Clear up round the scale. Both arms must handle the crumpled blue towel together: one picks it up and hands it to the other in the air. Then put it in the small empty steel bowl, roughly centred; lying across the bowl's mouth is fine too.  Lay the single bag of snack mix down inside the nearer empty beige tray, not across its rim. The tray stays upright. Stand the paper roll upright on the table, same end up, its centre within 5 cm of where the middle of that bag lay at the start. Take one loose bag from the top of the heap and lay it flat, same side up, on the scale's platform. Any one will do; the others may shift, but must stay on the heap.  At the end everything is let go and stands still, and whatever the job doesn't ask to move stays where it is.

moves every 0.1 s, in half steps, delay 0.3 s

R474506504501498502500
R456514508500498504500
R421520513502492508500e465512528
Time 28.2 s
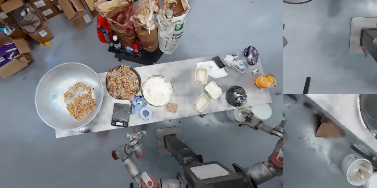C583 R718810237495595530567481572083e768767206 L488810201502600500599498514082e453764170

R395526516503490510500e452516533
R386526520504490511500
R380528519504490514500
R379530517503490512500
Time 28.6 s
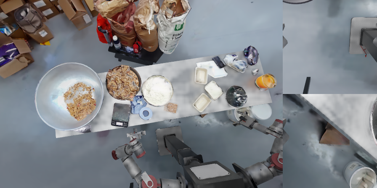C583 R699815240486594532563484576083e759772211 L488810201502600500599498514082e453764170

R382532518504490511500
R381532516504490511500
R384532517502490511500
R382532518503488512500
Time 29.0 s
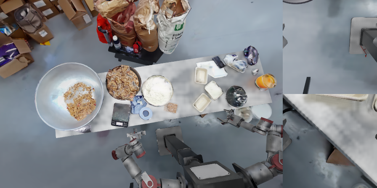C583 R672821243474591533558487580083e745778215 L488810201502600500599498514082e453764170

R382532518504490511500
R382534518504490511500
R382534518503490512500
R385534518503490512500e434526484
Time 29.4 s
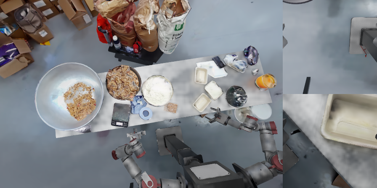C583 R649826246464587533552490585082e734783215 L488810201502600500599498514082e453764170

R382532518504490511500e432524480
R383536515502492511500
R383536515503490510500
R382536518503490510500
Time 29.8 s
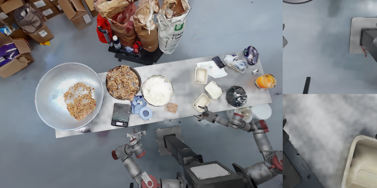C583 R622832250452582532546492589082e721787213 L488810201502600500599498514082e453764170

R382532518503490512500
R389534518502490511500
R391530517503490510500e424498478
R417524513502494508500e436498476
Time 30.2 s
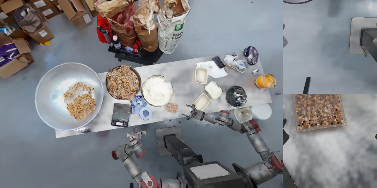C583 R596838254442576530539493592082e707789210 L488810201502600500599498514082e453764170

R442520505501496506500
R475514506
R499506503
R509508504
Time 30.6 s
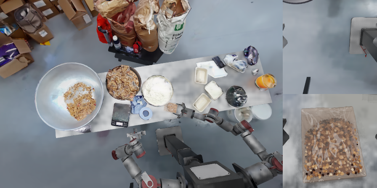C583 R577842256435571528533493594082e695788207 L488810201502600500599498514082e453764170

R510510505
R509510506
R509510506
R507506503
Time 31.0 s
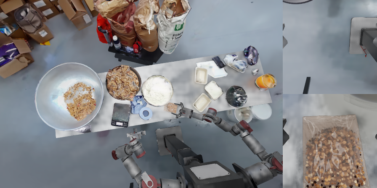C583 R576842256435571528533493594082e693787207 L488810201502600500599498514082e453764170

R505504501
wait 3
R500524504492504502500
R502548508487510506500
R503556505487510506500
R502556503489506504500
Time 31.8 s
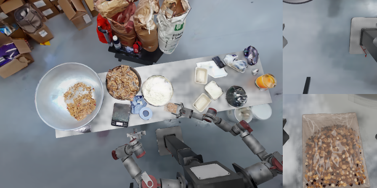C583 R576845257435571527534495594082e693788206 L488810201502600500599498514082e453764170

R501550502492504502500
R499544498
R498540497
R499538498
